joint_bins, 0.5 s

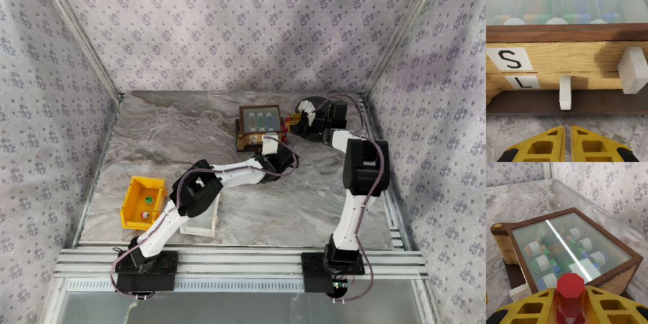R joints -4 120 74 12 -63 -32, 495 -185 138, 42 87 -26, 90 -44 0, 16. L joints -58 138 103 -20 -45 -45, 410 -98 61, 82 6 -57, 6 -100 -1, 1. Camera -138 -15 952, 49 1 -87, 1 -100 0

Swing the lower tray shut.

128 131 126 133 128 128 4 128 128 128 128 128 128 4
